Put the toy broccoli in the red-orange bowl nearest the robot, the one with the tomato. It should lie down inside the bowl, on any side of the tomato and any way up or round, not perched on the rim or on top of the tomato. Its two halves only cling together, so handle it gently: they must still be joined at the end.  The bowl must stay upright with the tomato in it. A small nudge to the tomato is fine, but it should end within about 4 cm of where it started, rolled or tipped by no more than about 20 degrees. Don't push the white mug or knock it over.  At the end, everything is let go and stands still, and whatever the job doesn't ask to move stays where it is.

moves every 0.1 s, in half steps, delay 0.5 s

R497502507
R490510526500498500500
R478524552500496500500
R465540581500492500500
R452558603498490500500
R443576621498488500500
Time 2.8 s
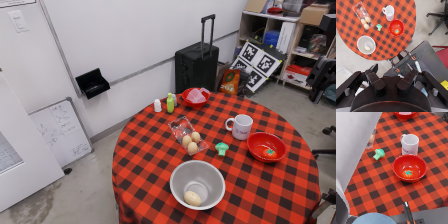C539 R590571339500600501600500502085

R436598632498488500500
R431622635500486500500
R427644634500486500500
R427664625498486498500
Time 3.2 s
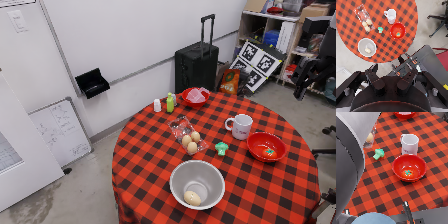C539 R585577352500600501600500506085

R429680613498486498500
R435692598498484498500
R440696579500484500500
R449694561498486500500
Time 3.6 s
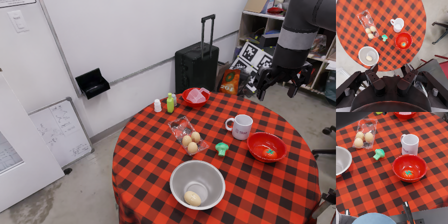C539 R573597377500600501599500514085

R456684542498488500500
R466666526498490500500
R474640514500492500500
R483608505500494500500
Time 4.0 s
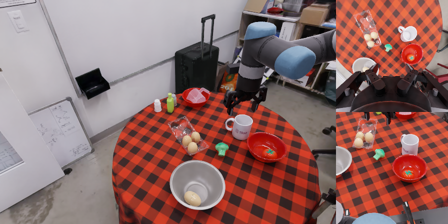C539 R561630396500600501597500523085

R490568500
R495532497
R497510496
R497504496
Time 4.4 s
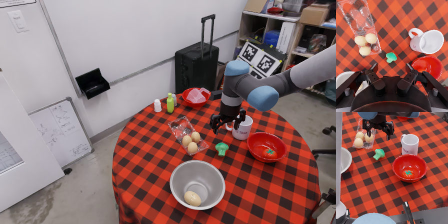C539 R554661403499600500596500529085

R499504496
R499504496
R502502498
hold
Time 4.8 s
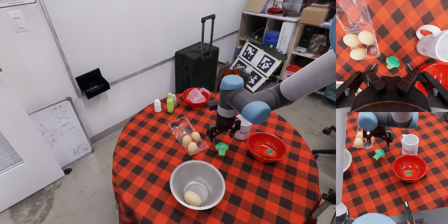C539 R553669403499600501595500530085

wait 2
R504510497498502500485
R505522495498506500485
R507530495500510500485
R508530497500510500500
R506530499500506500500
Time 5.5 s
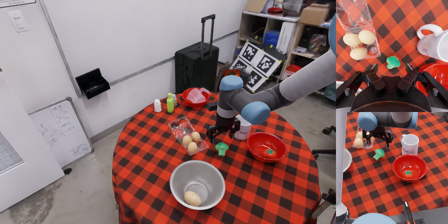C539 R553669403500600500595500530085

R504530499
R502530502
R502530502
R503524504
